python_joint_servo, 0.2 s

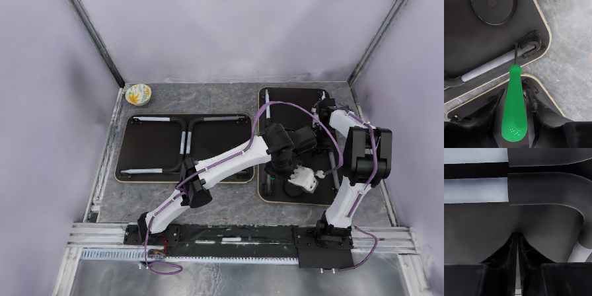R joints -4 113 75 -48 0 1, 339 -328 23, 8 1 -100, -7 -100 -1, 0. L joints -67 136 146 -87 9 57, 187 -135 169, -7 -28 -96, -82 56 -10, 22. Camera -134 17 944, 47 4 -88, 2 -100 -3
right.servo_j([-0.076, 1.971, 1.311, -0.834, 0.001, 0.009])
right.gripper.move(0.000)
left.servo_j([-1.176, 2.371, 2.546, -1.513, 0.162, 0.993])
left.gripper.move(0.022)

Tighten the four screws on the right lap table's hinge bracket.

right.servo_j([-0.074, 2.004, 1.283, -0.786, 0.003, 0.009])
left.servo_j([-1.191, 2.418, 2.589, -1.571, 0.150, 1.267])
left.gripper.move(0.000)
